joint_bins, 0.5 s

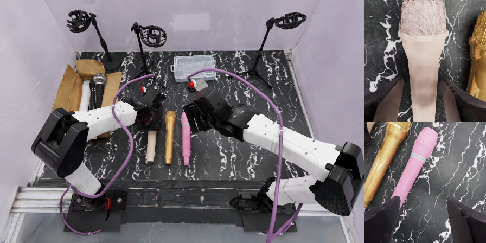R joints 49 76 61 -32 15 17, 251 -62 165, 62 32 -72, 46 -89 -1, 62. L joints -36 96 58 -30 -16 -32, 291 131 33, 44 2 -90, -1 -100 -2, 51. Camera -131 -17 834, 49 2 -87, 1 -100 -2

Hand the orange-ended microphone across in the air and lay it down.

128 128 128 128 128 128 183 172 128 200 66 160 164 135
